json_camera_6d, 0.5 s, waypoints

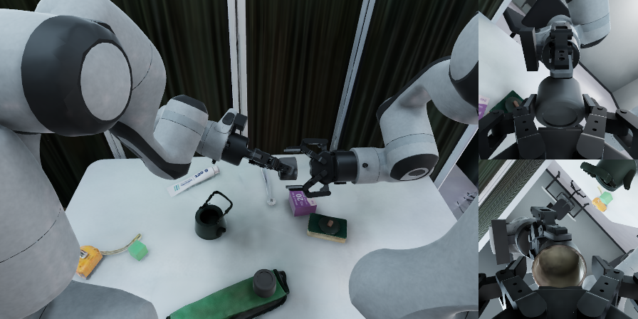R 120 23 763, -100 4 1, 4 100 -5, 80. L 112 23 766, 93 37 -2, 0 -4 -100, 54. Camera 781, -3 -73 -68
{"right": {"position": [0.120, 0.023, 0.763], "rotation": [0.010, 0.049, 0.999, 0.042, 0.998, -0.049], "gripper": 0.080}, "left": {"position": [0.112, 0.023, 0.766], "rotation": [0.371, -0.928, 0.038, -0.001, -0.042, -0.999], "gripper": 0.054}}

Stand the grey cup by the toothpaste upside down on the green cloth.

{"right": {"position": [0.163, 0.018, 0.771], "rotation": [0.051, -0.021, 0.998, 0.173, 0.985, 0.012], "gripper": 0.080}, "left": {"position": [0.060, 0.013, 0.765], "rotation": [0.494, -0.868, 0.049, 0.089, -0.006, -0.996], "gripper": 0.014}}
